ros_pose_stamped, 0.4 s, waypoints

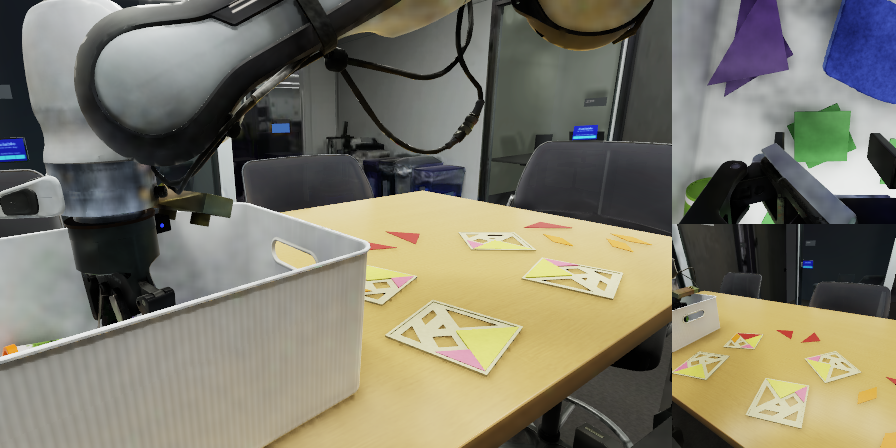R 459 553 25, -1 -2 -100, -90 -43 1, 65. Camera 26 535 273, 86 -45 -26, -47 -88 -2
pose: {position: {x: 0.4588, y: 0.5527, z: 0.0245}, orientation: {x: 0.847, y: -0.532, z: 0.004, w: 0.011}}
gripper: {position: 0.0652}

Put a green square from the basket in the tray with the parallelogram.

pose: {position: {x: 0.4611, y: 0.5543, z: 0.0199}, orientation: {x: 0.855, y: -0.519, z: -0.001, w: 0.002}}
gripper: {position: 0.0648}
